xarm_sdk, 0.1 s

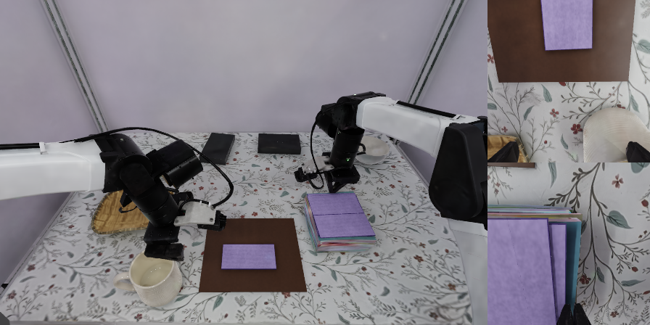R 408 -238 79, -1 0 -100, 100 8 -1, 0. L 227 130 106, 10 -18 -98, -99 0 -10, 84. Camera -81 -20 578, 77 4 -64, 4 -100 -1
right.set_servo_cartesian([407.9, -237.6, 79.3, -179.4, -0.3, 94.7])
right.set_gripper_position(0)
left.set_servo_cartesian([227.4, 130.2, 105.9, -173.9, -10.1, -91.1])
left.set_gripper_position(810)

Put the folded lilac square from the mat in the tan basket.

right.set_servo_cartesian([407.9, -237.6, 79.3, -179.4, -0.3, 94.6])
left.set_servo_cartesian([230.0, 92.9, 103.9, -176.3, -6.2, -89.2])
left.set_gripper_position(820)
